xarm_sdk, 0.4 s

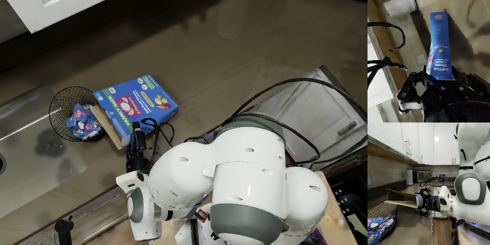R 407 291 99, 99 -8 -12, -8 40 -91, 78. Camera 33 228 1068, 34 -10 -94, -28 -96 0
arm.set_servo_cartesian([407.4, 291.1, 98.9, -97.6, 22.8, -97.9])
arm.set_gripper_position(753)

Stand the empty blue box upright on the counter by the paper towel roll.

arm.set_servo_cartesian([407.4, 291.1, 98.9, -97.6, 22.7, -97.9])
arm.set_gripper_position(576)
